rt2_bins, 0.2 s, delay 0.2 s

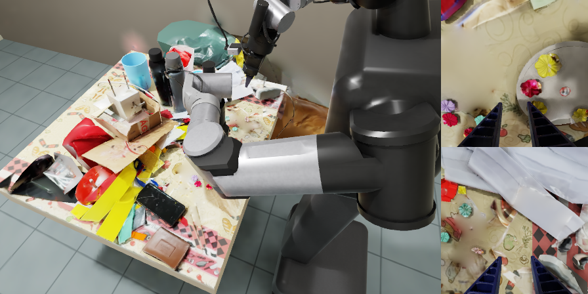R 340 -292 127, 27 0 -96, 1 -100 0, 34. L 359 15 46, 0 0 -100, -57 -82 0, 30. Camera 144 491 746, 23 -57 -79, -93 -36 -1

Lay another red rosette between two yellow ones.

0 128 128 128 128 128 128 171 132 160 127 128 128 128 182
